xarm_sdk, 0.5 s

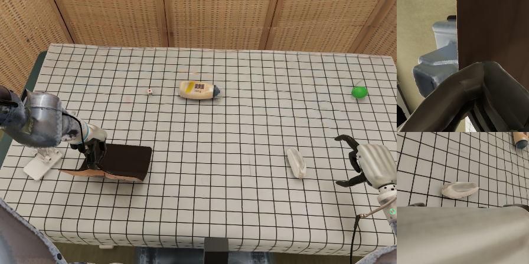R 344 -339 146, 31 62 -72, 90 4 43, 104, tips -21 72 137, -29 161 139, -36 80 97, -44 81 71, -62 81 66. L 293 299 162, -60 -12 -79, 80 -3 -60, 8, tips -2 100 111, 18 111 141, 22 76 85, 36 79 70, 53 80 66. Camera -5 27 871, 51 2 -86, 4 -100 0
right.set_servo_cartesian([343.8, -339.4, 145.6, 149.3, -33.4, 110.6])
right.set_gripper_position(850)
right.move_thumb(-21.0, 71.7, 137.1)
right.move_index(-29.1, 161.4, 138.7)
right.move_middle(-36.0, 79.7, 97.0)
right.move_ring(-43.8, 81.1, 71.3)
right.move_little(-62.0, 81.4, 66.1)
left.set_servo_cartesian([293.0, 299.2, 162.2, -143.0, 6.6, 92.8])
left.set_gripper_position(68)
left.move_thumb(-1.6, 99.9, 110.6)
left.move_index(18.3, 110.7, 141.2)
left.move_middle(22.0, 76.3, 84.7)
left.move_ring(35.7, 79.5, 70.4)
left.move_little(53.4, 79.7, 65.8)

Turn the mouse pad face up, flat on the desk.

left.set_servo_cartesian([322.1, 271.4, 236.7, -139.1, 7.5, 95.6])
left.set_gripper_position(0)
left.move_index(18.3, 110.6, 141.2)
